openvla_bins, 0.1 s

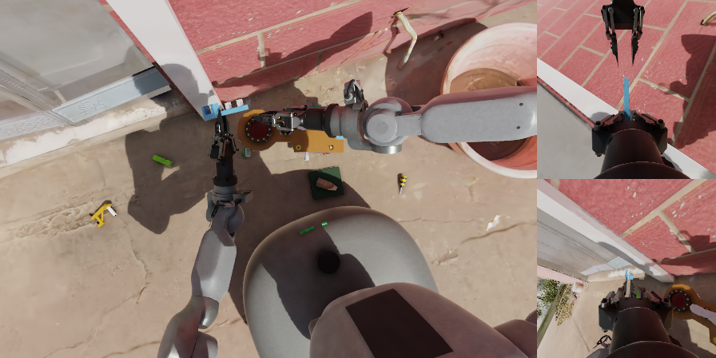R -20 -150 779, -86 -14 49, 50 -37 78, 32. L -121 -167 834, -1 -93 -36, 48 -32 82, 12. Camera 1142, 0 -5 -100

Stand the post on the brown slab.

126 129 128 127 127 130 86 128 129 127 129 130 127 0
